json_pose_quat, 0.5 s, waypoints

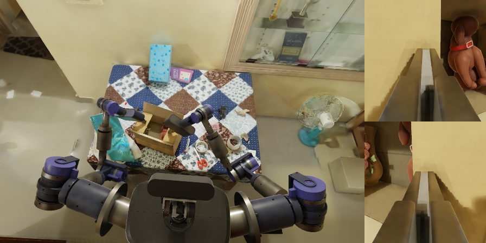R 456 90 207, 17 44 -88, -25 -85 -47, 0. L 504 251 214, 18 -52 -84, -25 -85 47, 0. Camera -133 -1 1391, 49 2 -87, 7 -100 2
{"right": {"position": [0.456, 0.090, 0.207], "rotation": [0.238, -0.959, 0.143, -0.051], "gripper": 0.000}, "left": {"position": [0.504, 0.251, 0.214], "rotation": [0.260, 0.953, -0.098, 0.120], "gripper": 0.000}}

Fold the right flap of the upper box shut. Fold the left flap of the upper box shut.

{"right": {"position": [0.449, 0.098, 0.233], "rotation": [0.235, -0.958, 0.148, -0.070]}, "left": {"position": [0.510, 0.243, 0.237], "rotation": [0.258, 0.955, -0.102, 0.102]}}
